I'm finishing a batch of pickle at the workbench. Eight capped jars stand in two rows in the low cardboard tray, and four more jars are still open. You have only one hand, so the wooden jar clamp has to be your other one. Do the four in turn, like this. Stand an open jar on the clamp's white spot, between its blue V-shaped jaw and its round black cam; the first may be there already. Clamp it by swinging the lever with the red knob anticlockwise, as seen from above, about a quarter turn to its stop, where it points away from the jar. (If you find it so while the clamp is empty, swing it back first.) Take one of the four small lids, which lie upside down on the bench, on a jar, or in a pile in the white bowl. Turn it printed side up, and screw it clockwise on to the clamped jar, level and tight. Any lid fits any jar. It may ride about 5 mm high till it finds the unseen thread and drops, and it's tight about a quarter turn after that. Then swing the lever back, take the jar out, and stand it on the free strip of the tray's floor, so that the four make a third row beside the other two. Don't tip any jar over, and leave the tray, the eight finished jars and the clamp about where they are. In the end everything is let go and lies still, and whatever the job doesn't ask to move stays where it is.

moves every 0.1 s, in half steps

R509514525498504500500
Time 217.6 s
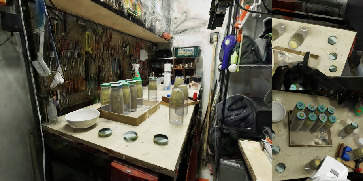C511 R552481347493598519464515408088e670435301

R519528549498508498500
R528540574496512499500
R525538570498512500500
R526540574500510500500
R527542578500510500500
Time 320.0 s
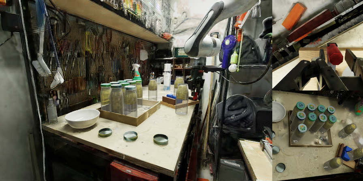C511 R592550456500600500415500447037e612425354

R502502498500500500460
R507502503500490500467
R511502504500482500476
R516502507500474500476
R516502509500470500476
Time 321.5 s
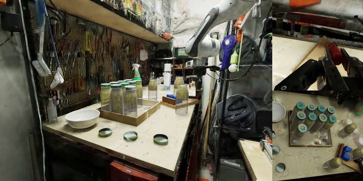C511 R600550467500600501472501404023e611429361

R509502535498442498490
R507502535498442498490
R505502536498442498490
R502502536498442498490
R500502537498442498490
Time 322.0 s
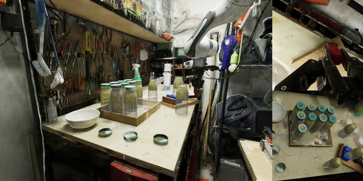C511 R601550473500600501506501400023e610432366

R498504537496440499490
R493504536496440499490
R491504535496440501490
R489504533498442500490
R487504533498442500490
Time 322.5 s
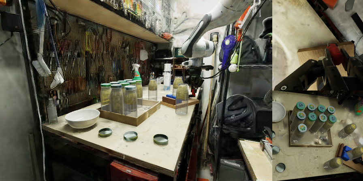C511 R599550480500600501541501409023e609436371

R484504532498442498490
R482504530498442498490
R479504529496442499490
R477504527498442498490
R484506520497458496490
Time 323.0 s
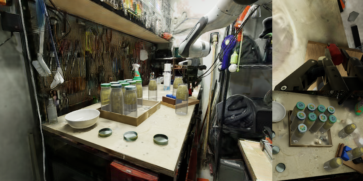C511 R596550485499600501569501428023e609439374

R490506510497474496490
R492506510499484496530
R492506510502488498530
R499506504502504498530
R509504496502522498523
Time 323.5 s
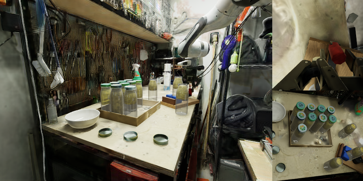C511 R595550485499600499574500432044e609439375

R516472497501524496514
R514440497502518498505
R511442496502512498500
R509452492502510498500
R510470490501508496500
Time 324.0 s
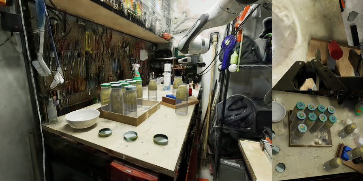C511 R595544486498600500570501428054e609438374

R510486490499508496500
R510492490499508496500
R510492490499508496500
R508492490501506496500
R506492491
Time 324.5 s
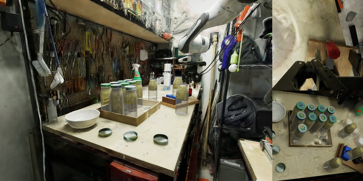C511 R596543486500600500567500426054e610438374

R502494491
R500498490
R500502492
R499502494
R498502498
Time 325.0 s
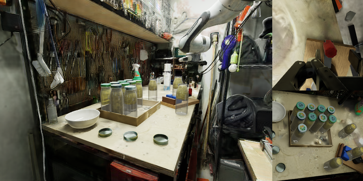C511 R597543485500600500567499426054e610437373

hold
R499502504
R501502504
R501500506
R501500506
R501500506
R499500504
R499500504
R499502504
